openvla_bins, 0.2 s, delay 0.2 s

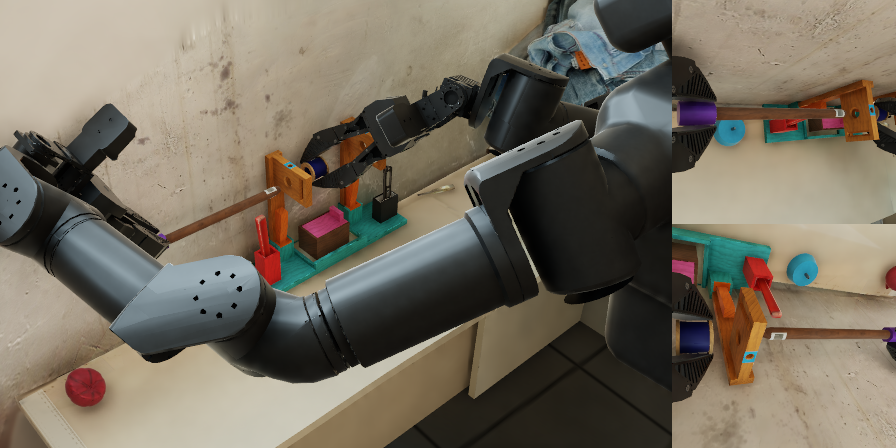R -31 -83 1295, -78 40 48, -46 -89 0, 32. L -245 22 1141, 35 33 88, 64 60 -48, 23. Camera 904, 0 -79 -61

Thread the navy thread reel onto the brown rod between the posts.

128 129 127 128 125 126 29 129 128 129 128 131 124 5
